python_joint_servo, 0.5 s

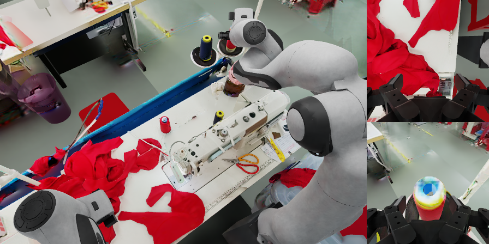R joints -12 15 -14 -113 -40 173 3, 692 -552 329, 61 -42 -67, -56 -83 1, 70. L joints 1 -40 0 -154 0 113 45, 324 265 297, -3 1 -100, -100 0 3, 85. Camera 143 91 1037, 40 -28 -88, -57 -82 0
right.servo_j([-0.214, 0.269, -0.242, -1.969, -0.690, 3.025, 0.044])
right.gripper.move(0.070)
left.servo_j([0.018, -0.701, -0.007, -2.696, 0.006, 1.964, 0.787])
left.gripper.move(0.085)

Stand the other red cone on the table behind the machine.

right.servo_j([-0.225, 0.265, -0.239, -1.967, -0.700, 3.029, 0.064])
right.gripper.move(0.030)
